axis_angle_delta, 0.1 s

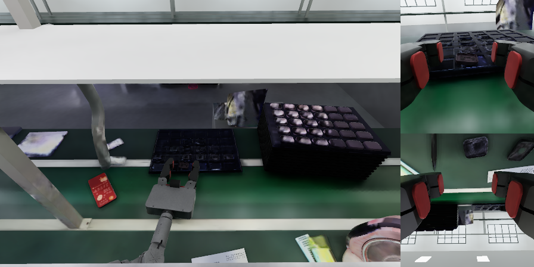R 234 -230 813, 76 0 -65, 2 100 2, 106. L 728 87 779, 97 -13 -22, -14 -99 -6, 106. Base. Camera 133 0 1529, 74 0 -68, 0 -100 -1

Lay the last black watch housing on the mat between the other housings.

right rotation: -0.32 -0.85 -0.41 0.1
left position: 0.2 -0.1 -0.1; rotation: -0.67 -0.13 0.73 0.1; gripper: 10.6
base: 0.0 0.0 0.0
